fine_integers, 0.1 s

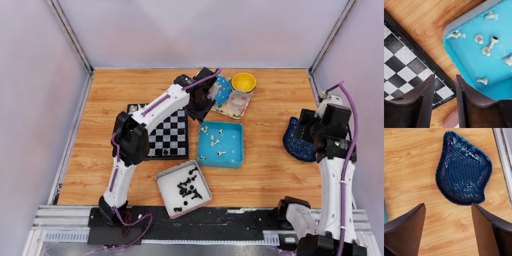R 254 -369 221, 73 -18 -65, -24 -97 0, 60. L 365 6 123, 27 -21 -94, -57 -82 1, 26. Camera -169 11 958, 51 2 -86, 2 -100 -2
25407,-36917,22090,27453,-3345,12581,6011,36521,583,12314,28473,-8970,4983,2610

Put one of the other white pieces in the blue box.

25406,-36923,22095,27451,-3336,12578,6002,40390,9233,12215,29955,-5047,5483,2577
